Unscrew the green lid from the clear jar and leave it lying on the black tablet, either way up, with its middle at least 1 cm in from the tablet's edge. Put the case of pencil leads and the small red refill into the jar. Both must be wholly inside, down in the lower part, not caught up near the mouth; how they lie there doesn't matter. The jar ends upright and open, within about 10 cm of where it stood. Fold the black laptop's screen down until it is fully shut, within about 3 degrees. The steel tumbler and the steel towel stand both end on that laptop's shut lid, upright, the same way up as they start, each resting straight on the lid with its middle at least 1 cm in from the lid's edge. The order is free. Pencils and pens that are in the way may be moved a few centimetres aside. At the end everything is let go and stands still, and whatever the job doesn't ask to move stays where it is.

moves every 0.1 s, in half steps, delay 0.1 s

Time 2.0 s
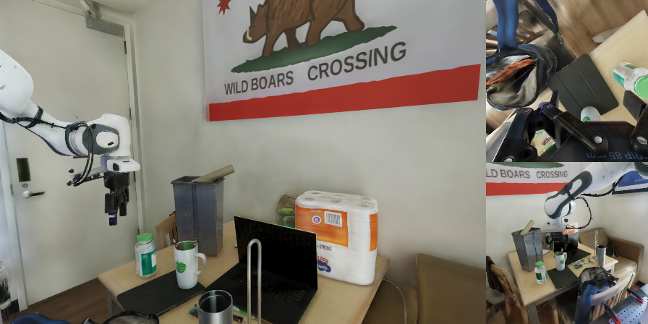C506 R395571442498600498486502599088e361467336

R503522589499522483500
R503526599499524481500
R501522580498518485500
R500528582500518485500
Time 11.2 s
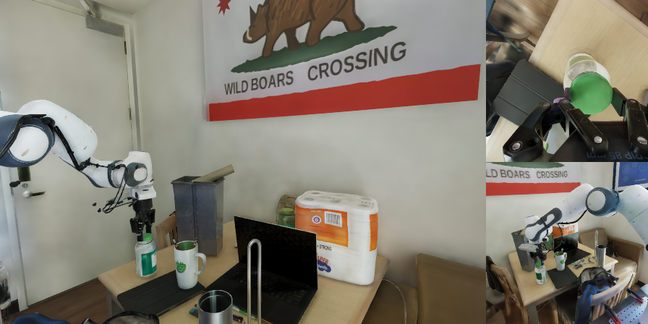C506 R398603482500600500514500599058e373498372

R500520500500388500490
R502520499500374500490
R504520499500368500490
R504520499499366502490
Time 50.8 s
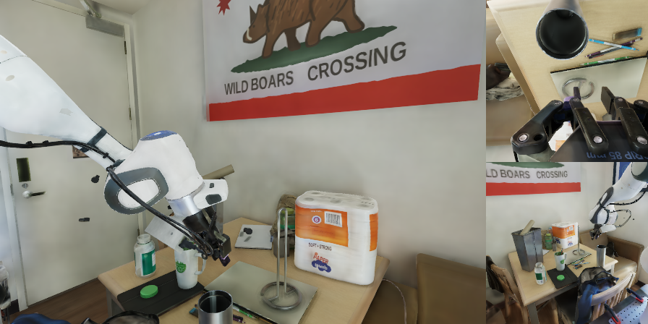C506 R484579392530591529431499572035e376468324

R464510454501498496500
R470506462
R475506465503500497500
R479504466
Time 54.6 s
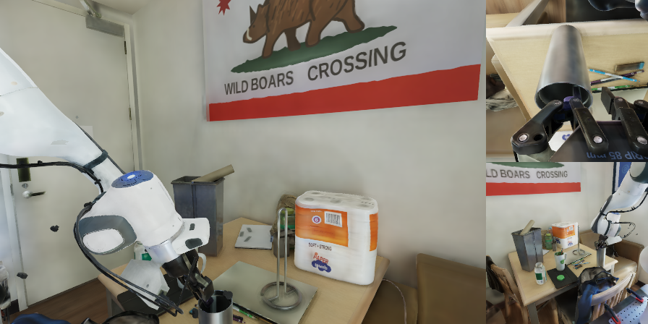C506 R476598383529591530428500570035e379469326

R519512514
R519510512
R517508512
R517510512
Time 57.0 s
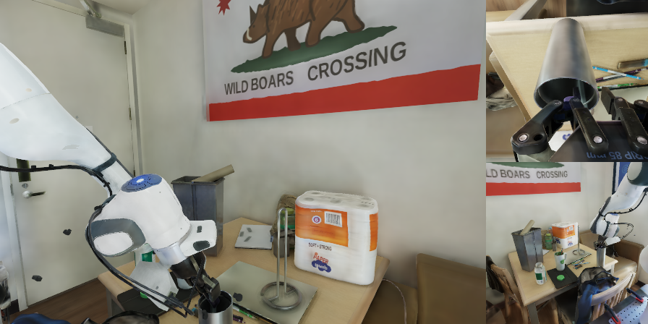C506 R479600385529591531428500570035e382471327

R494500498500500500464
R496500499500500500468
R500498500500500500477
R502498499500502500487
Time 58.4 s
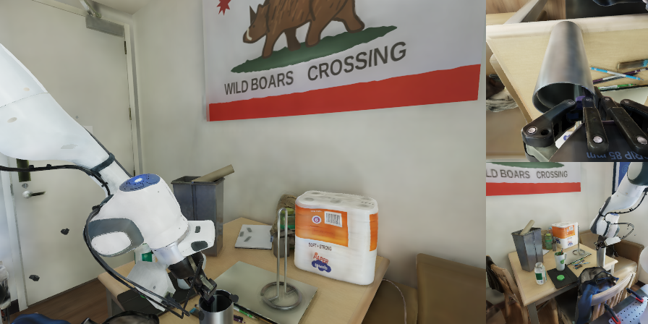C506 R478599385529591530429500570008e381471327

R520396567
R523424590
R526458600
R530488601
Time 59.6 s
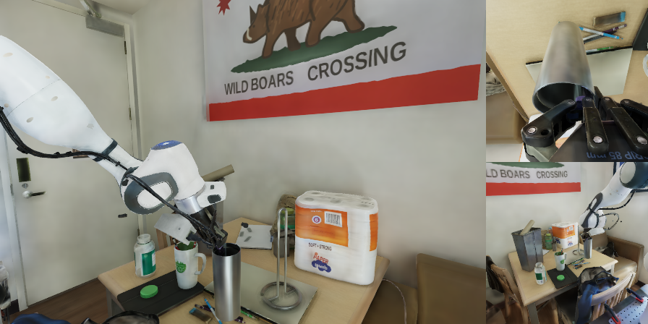C506 R483583416529590531429499570008e381473335

R540512575
R541514579
R542514584
R543514594
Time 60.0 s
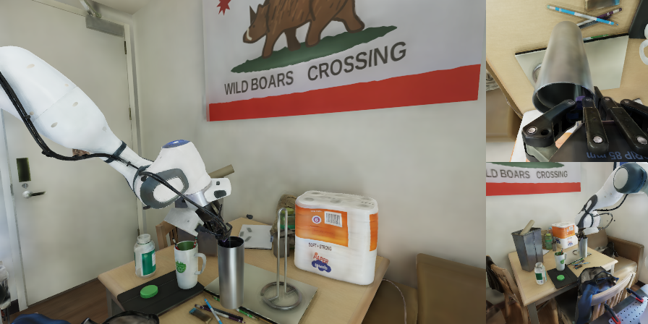C506 R485583427529590532429498570008e385477341

R538514574
R539516579
R542518584
R544516595
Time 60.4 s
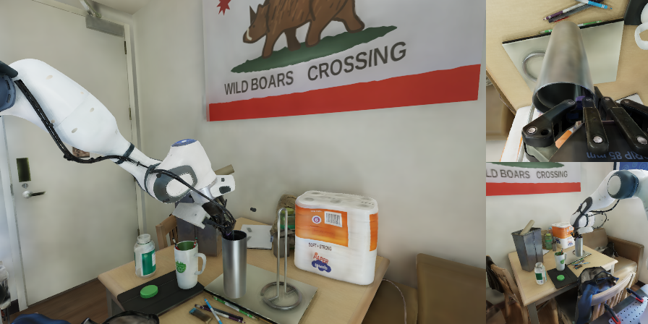C506 R487583438529590532429498570008e387482346

R540516575
R541518579
R544520584
R545520593
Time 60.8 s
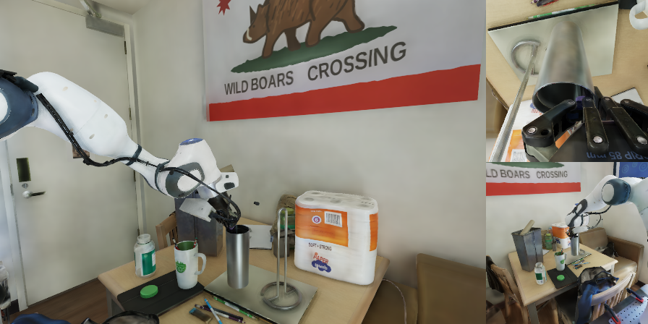C506 R490583449529590532429498570008e390488352

R540520575
R541526579
R543532578
R545532580
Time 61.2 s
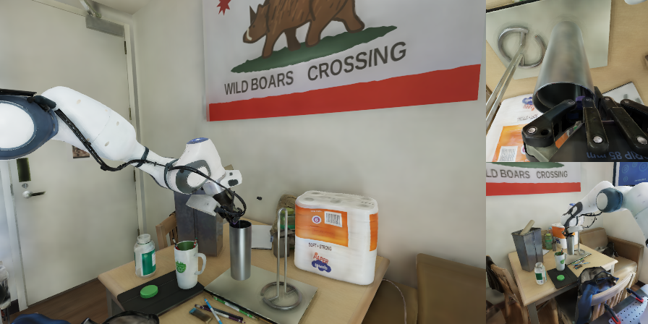C506 R492583460528591532429498570008e393496358

R543532572
R538542553
R533550535
R532554520
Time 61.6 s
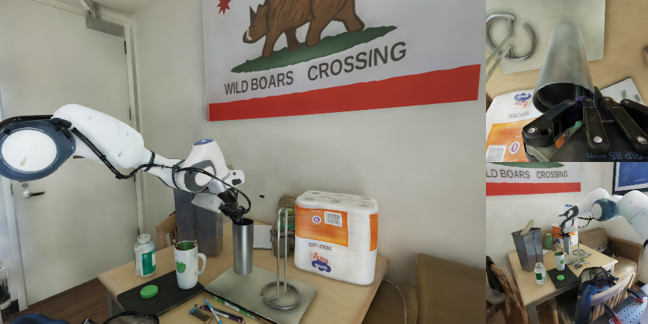C506 R494585469528591532428498570008e395506364

R528552513
R525542506
R522538503
R519536499
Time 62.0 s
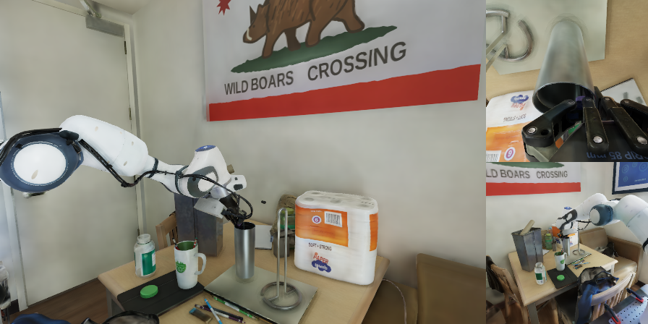C506 R495589472528591532428498570008e397511366

R518532497
R518532497
R518532497
R520532498
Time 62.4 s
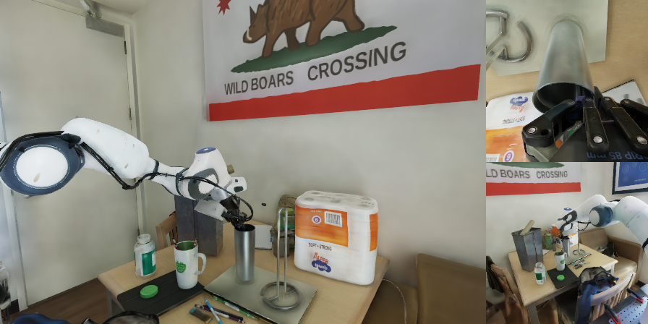C506 R495591472528591531428498570008e397513366

R519530499
R519528499
R519524499
R519522499
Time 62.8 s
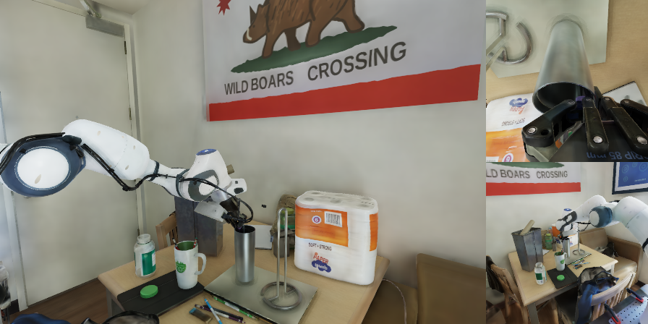C506 R495593472528591531428498570008e397513366

R519522499
R520522498
R517520499
R513514500
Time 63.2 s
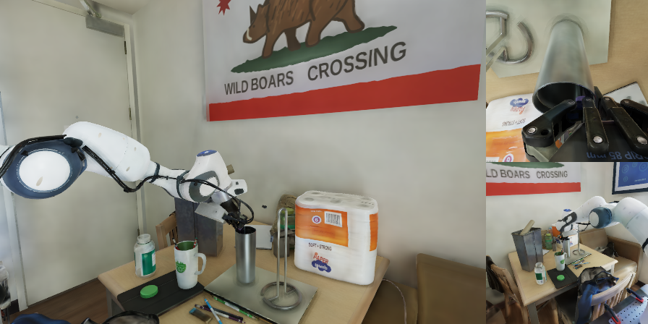C506 R496594472529591530429499570008e398515367

R508506500
R505502497
R503502497
hold
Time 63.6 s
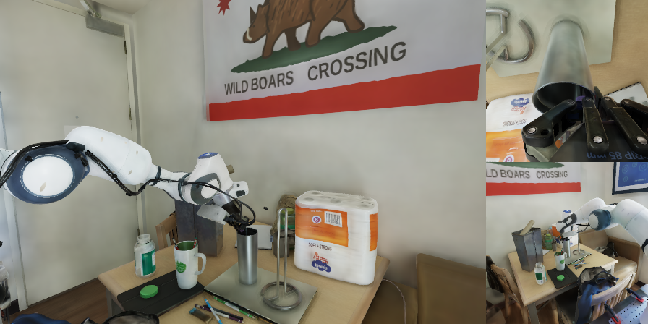C506 R498595472530591530429500570008e398517367

hold
R496500499
R494500500
R494500500
R494500500499498502530
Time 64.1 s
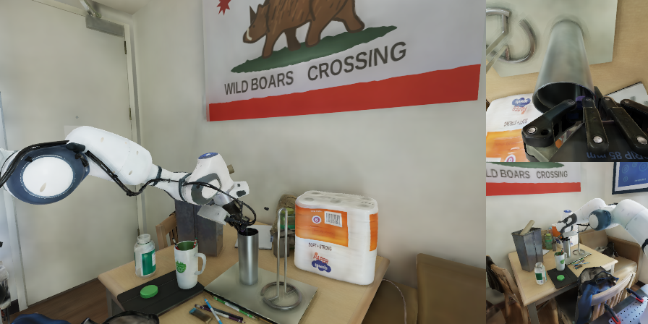C506 R498595472530591530429500570008e399517367

R494500500499498502529
R494500498499498502528
R496502499499498502519
R497502497500498500510
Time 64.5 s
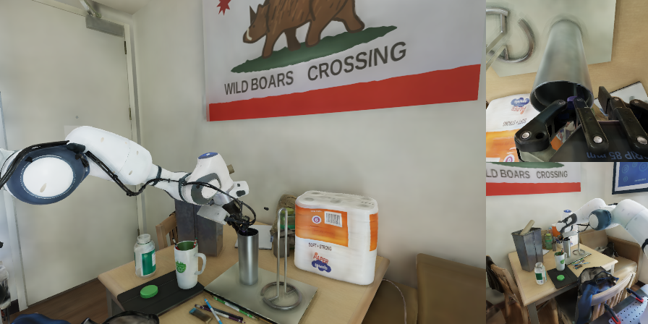C506 R498595472530591530429500570032e399517367

R497502495
R497502495
R497502495
R497502497
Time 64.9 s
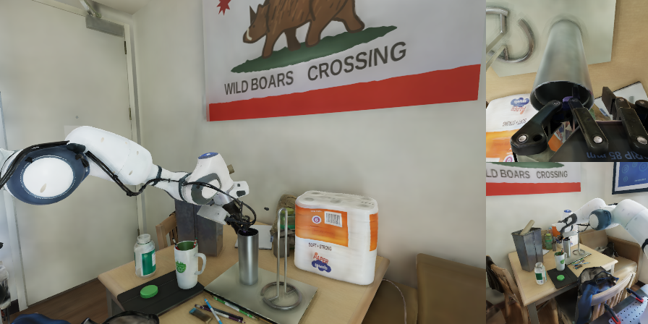C506 R498595472529591531428500570037e399517367

R497502497
R497500497
hold
hold
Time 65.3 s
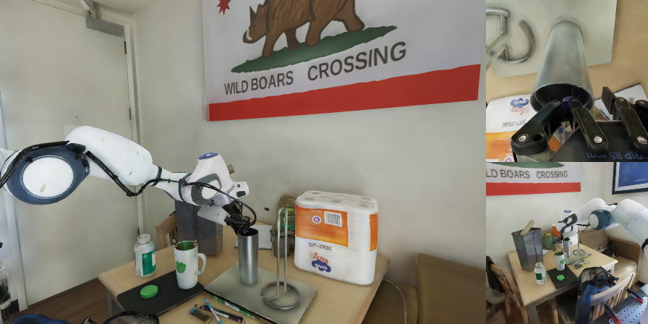C506 R498596472529591530428500569037e399516367

R484454483
R471414466
R461412449502510509500
R455424436501520519500
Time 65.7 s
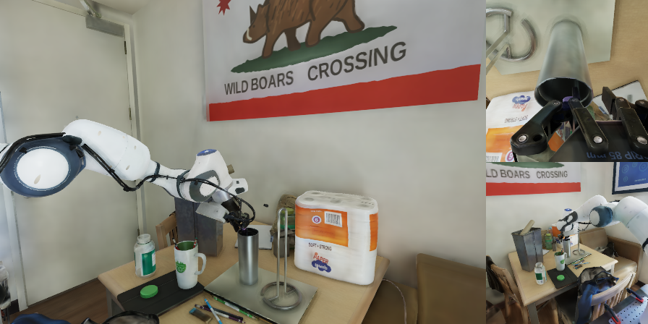C506 R497590470530590531428500570037e398511365

R455462428500532529494
R457494427501540538494
R463516428502544542500
R466524431502546542500
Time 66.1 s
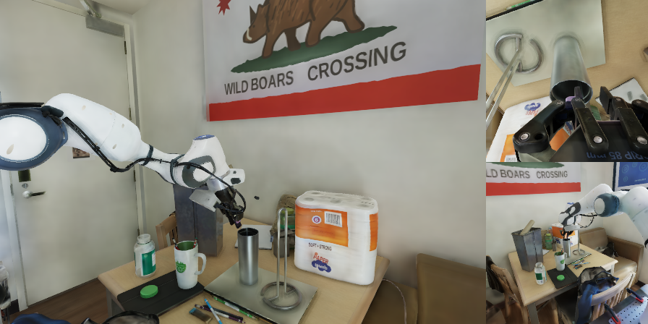C506 R492582461523593528438492578031e394500360

R470526434502548542500
R470522439504548541500
R470520441504548541500
R469518443504548543500
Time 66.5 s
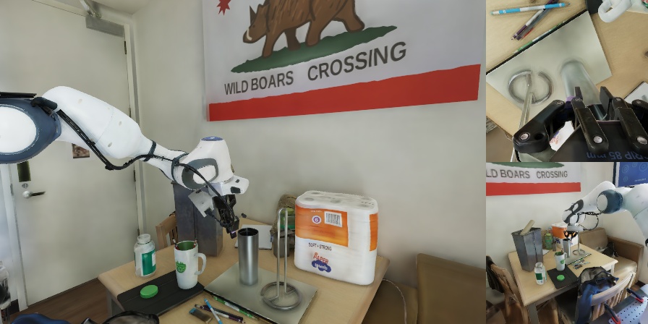C506 R488587451511596525458482589031e395497357

R471518445504548543500
R472518448504548543500
R473522452504548541500
R474524455504548541500
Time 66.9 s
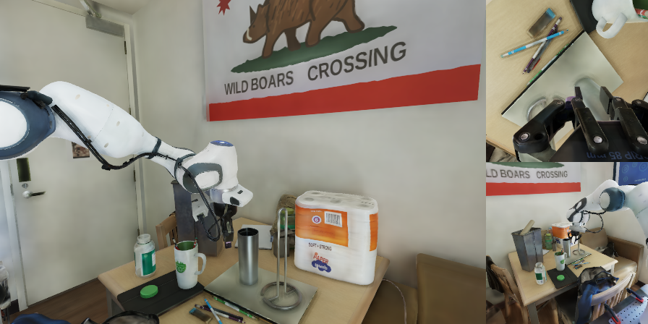C506 R485591441498597525481475595031e396495353

R475528459504548541500
R475532459504548543500
R475544457501546540500
R476554455497542539500
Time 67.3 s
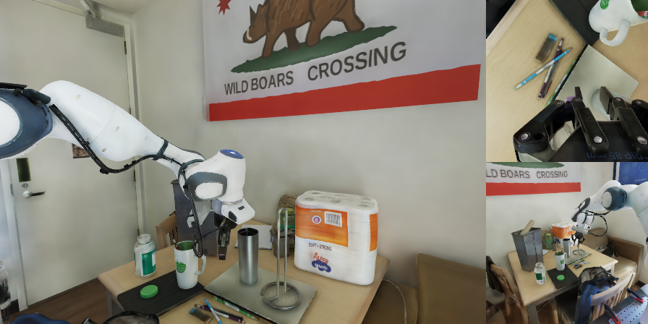C506 R482597433486595527507473596031e398494350

R481552465495536532500
R485562473493534529500
R488572478493536531500
R491572481493534529500
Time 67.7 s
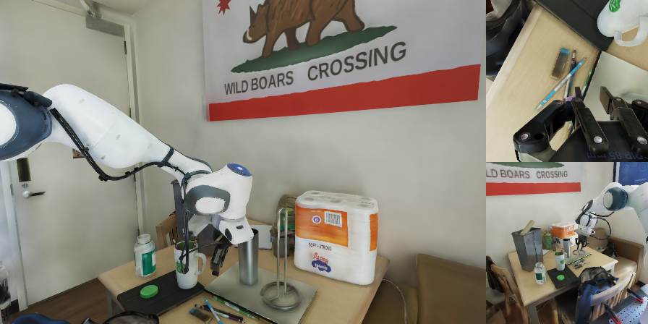C506 R478605425477593527525479594031e401495349

R496580480493534529500
R499580481491532529500
R502576486492532527500
R507554496496526522500
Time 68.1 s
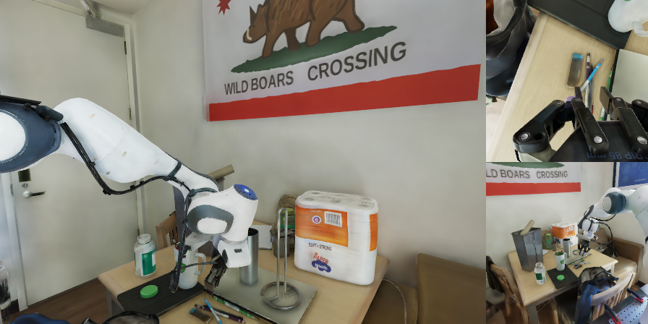C506 R475617419469591526540487591031e404499349

R511546503497522518500
R515536507497520518500
R516534509497520516500
R518532510498518514500
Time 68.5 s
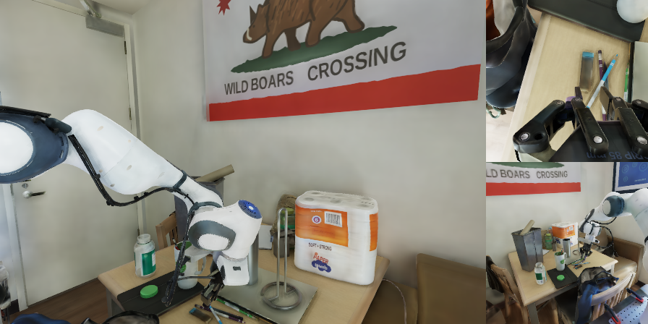C506 R473624416464590526548493588031e407503349

R517528512498516514500
R517524512498516512500
R519522514498514512500
R519522514499514510500
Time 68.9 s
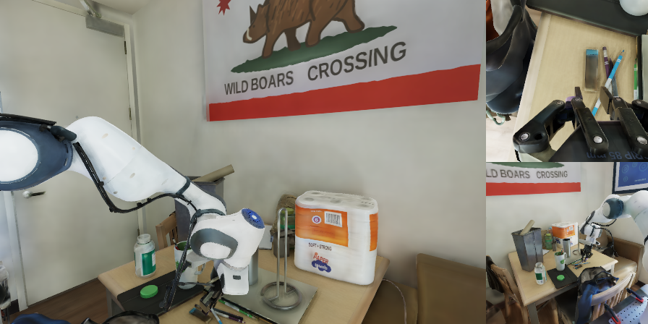C506 R472628415462588527552497585031e408506349

R519522514499514510500
R519518514499512510500
R521512515500512508500
R520508517500510506500
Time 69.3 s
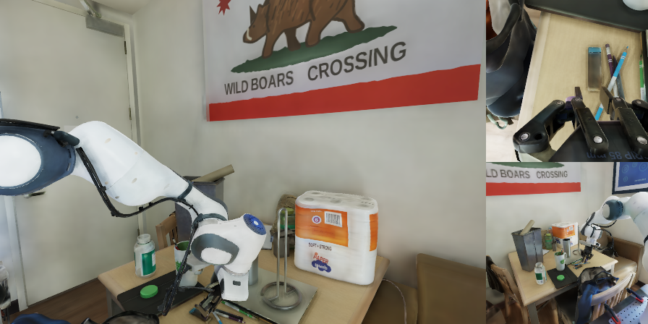C506 R472631414460588527554499584031e409508349

R521504519500508506500
R520502518500508506500
R520504518501508504500
R520504518501508504500
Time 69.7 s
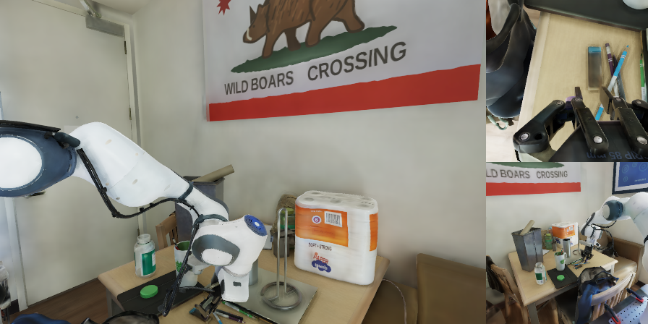C506 R472631414460587527555499583031e410508349

R522504517501506502500
R524498516
R524490516
R521484515
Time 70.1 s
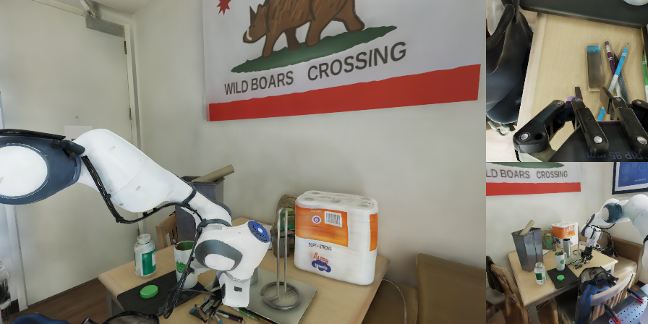C506 R472634415458586528558501582031e411511350

R514484510
R505490504
hold
R495502496
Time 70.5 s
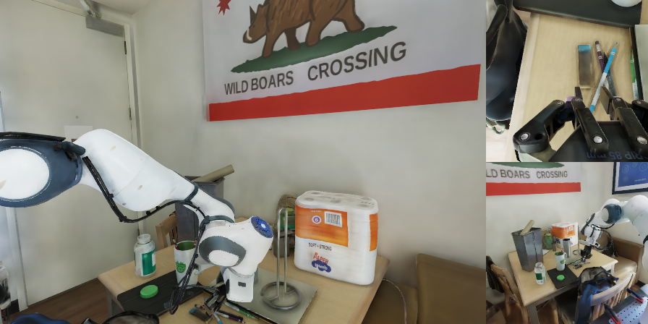C506 R475631416459586529558500581031e411512350

R495502496
R495502496
R495502496
R495502496
R495500496
R497500497
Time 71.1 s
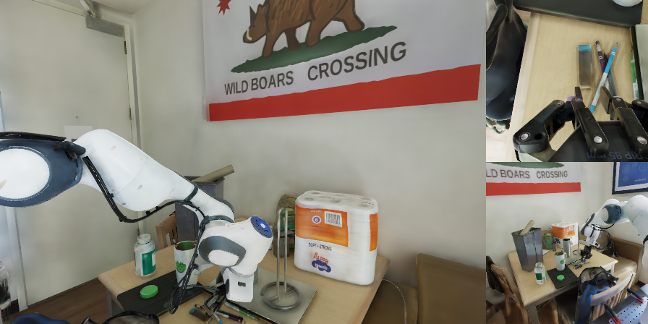C506 R475632416459587529558500582031e411512350

hold
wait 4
R482506511
R468512522500498500500
R462516528
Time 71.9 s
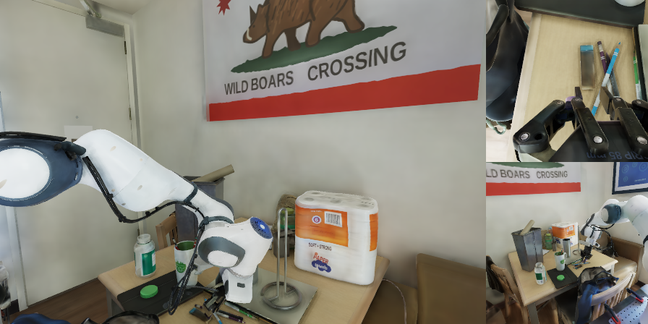C506 R474632416458586528557501582031e411512351

R466522529
R475522526501498496500
R483522520
R488520517
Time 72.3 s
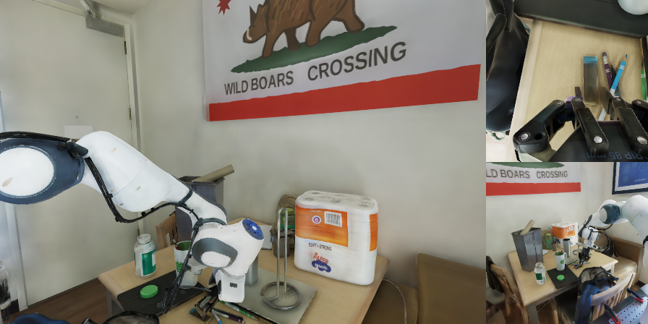C506 R468635420458587527556502583031e409512353

R493516515
R498518512
R503518511
R505520512
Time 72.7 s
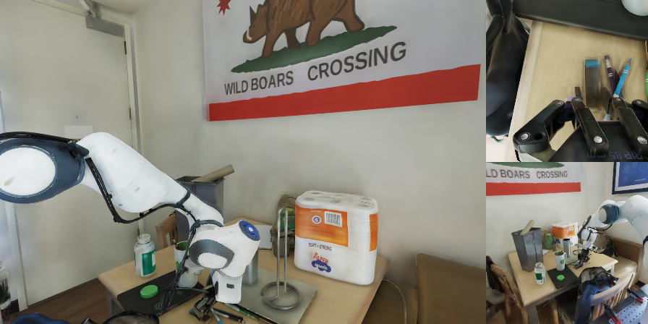C506 R466637420458587526555502583031e409512354

R505522512
R505522512
R505522512
R506520514
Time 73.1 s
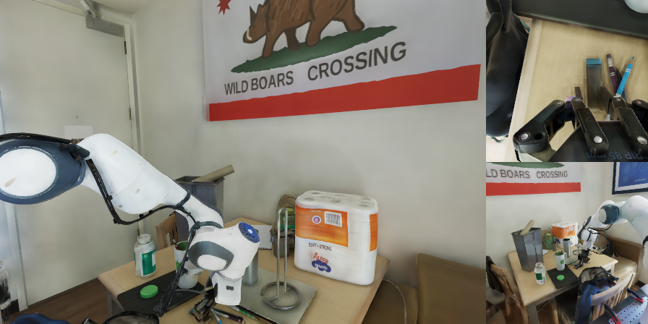C506 R466638420458587526556502583031e409513354

R506516514
R506514514
R506514514
R506514514
R506514514
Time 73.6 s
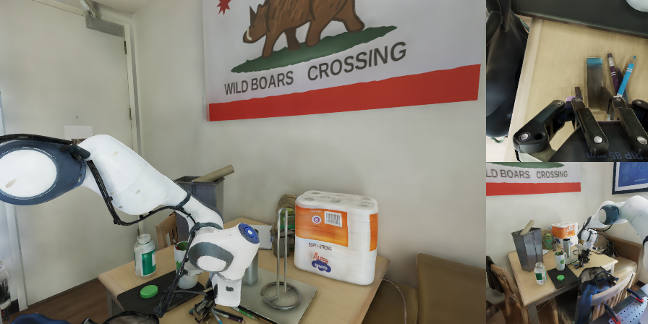C506 R466639420458587526556502583031e409513354

R507514512
R506512508
R505512504
R506512502
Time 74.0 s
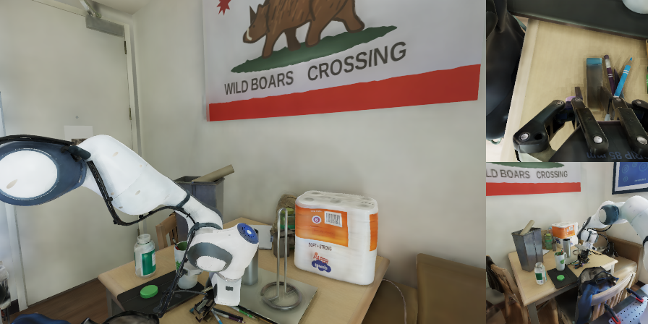C506 R466639421459587527556501583031e409513354

R506512502
R506512502
R506512502
R506512502
R506512502
R502512499
R500512494
R497512489
R494512484
